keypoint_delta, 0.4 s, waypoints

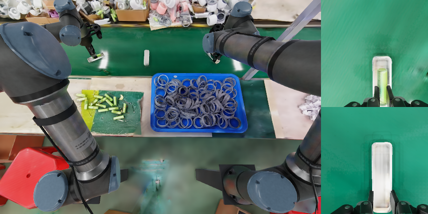R 329 743 594, 0 100 1, 86 -1 52, 27. L -401 736 616, 0 100 0, 46 0 -89, 13. Camera 755, -1 93 36, 100 1 0

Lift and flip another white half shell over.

R487466504522500511476501483 L501499500505501489494501512
